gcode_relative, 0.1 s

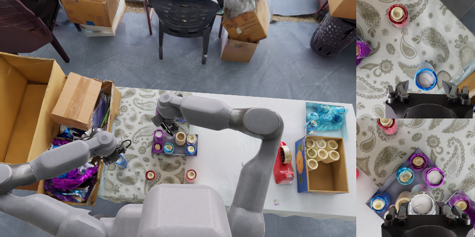R 455 16 186, 2 1 -100, 74 67 2, 49. L 315 269 135, 0 0 -100, -67 75 0, 70. Camera 70 -21 1326, 36 0 -93, 2 -100 1

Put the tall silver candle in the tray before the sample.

T1 G91 G1 X0.4 Y0.6 Z-16.2 A0.0 B0.0 C0.0 S28.1
T2 G91 G1 X-0.7 Y0.3 Z-11.2 A0.0 B0.0 C0.0 S70.1
